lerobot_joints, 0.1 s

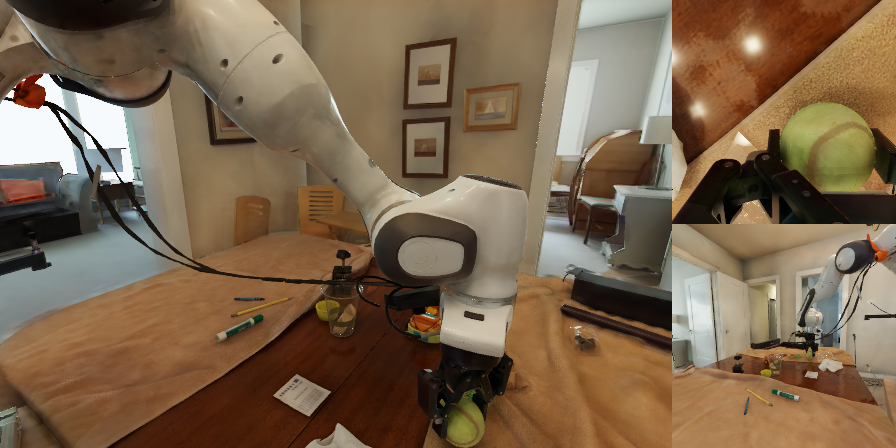R joints 4 40 -32 -106 28 136 68, 569 -280 48, -2 0 -100, 94 -35 -2, 65. Camera 192 -445 445, 64 72 -27, 75 -66 -1
{"j1.pos": 3.6, "j2.pos": 39.7, "j3.pos": -32.3, "j4.pos": -105.6, "j5.pos": 28.0, "j6.pos": 136.0, "j7.pos": 67.6, "grip.pos": 73}

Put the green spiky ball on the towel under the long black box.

{"j1.pos": 3.0, "j2.pos": 41.7, "j3.pos": -31.6, "j4.pos": -103.8, "j5.pos": 30.0, "j6.pos": 137.2, "j7.pos": 66.3, "grip.pos": 28}
